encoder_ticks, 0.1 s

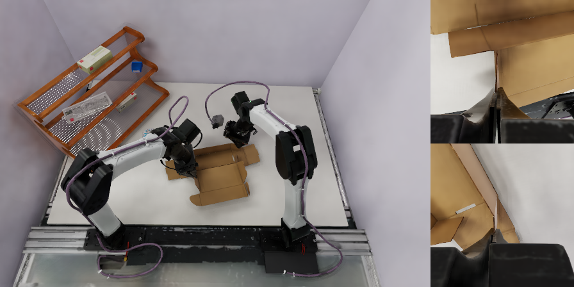R joints 22 120 93 -56 -16 -54, 372 -135 46, 2 30 -95, 97 -22 -5, 1. L joints -41 95 67 -45 8 -57, 218 38 85, 12 -31 -94, 22 -92 33, 2. Camera -184 1 969, 52 -4 -85, 0 -100 5
2300,3408,3105,1415,1869,1433,1,1578,3133,2813,1538,2137,1402,2

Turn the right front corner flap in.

2315,3372,3053,1474,1921,1618,0,1577,3135,2812,1538,2144,1391,0
